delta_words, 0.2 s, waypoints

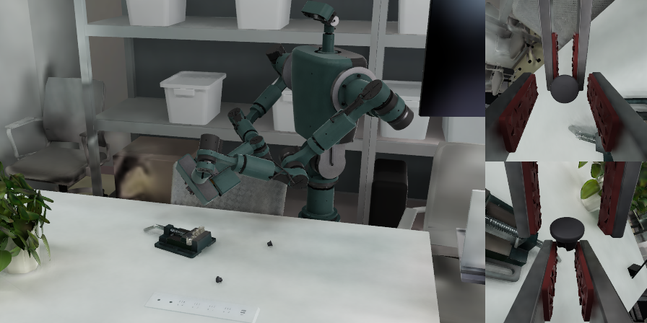R -166 715 1700, -77 42 -48, -60 -73 33, 11. L -163 698 1675, -22 55 81, 60 73 -33, 31. Camera 870, 0 34 94, 100 0 0

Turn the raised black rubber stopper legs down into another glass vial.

R right 0 tipaway 0 close 5 L close 1
